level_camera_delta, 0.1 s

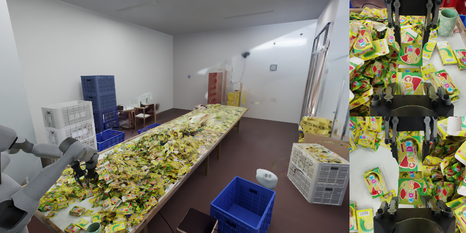R -651 875 1178, -14 99 10, 54 -1 84, 47. L -720 900 1226, 55 77 -33, -52 0 -86, 55. Camera 1059, 0 26 97, 100 0 0

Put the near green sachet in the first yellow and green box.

R497503504501503499455 L500500500500500500458
